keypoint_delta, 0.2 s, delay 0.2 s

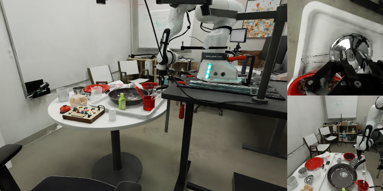R 162 383 1315, 0 100 0, -9 0 -100, 28. Camera 430, 0 33 95, 100 0 0

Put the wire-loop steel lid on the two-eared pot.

R500498498501500500501500500
